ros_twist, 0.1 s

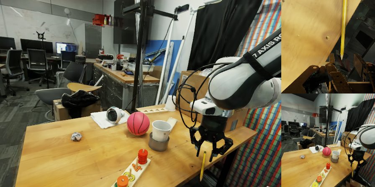R 336 -7 81, -4 5 -100, -88 -48 1, 35. Camera 131 433 418, 80 -53 -30, -52 -85 10

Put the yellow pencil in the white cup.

twist: {linear: {x: -0.005, y: 0.001, z: 0.000}, angular: {x: -0.02, y: 0.01, z: 0.02}}
gripper: {position: 0.035}
